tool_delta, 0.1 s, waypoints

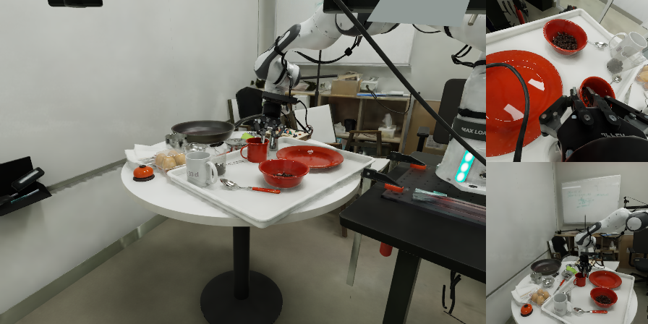R 95 333 1112, -15 75 -64, -98 -21 -2, 29. Camera 408, 0 35 94, 100 0 0

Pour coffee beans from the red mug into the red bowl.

R498499502500497496493
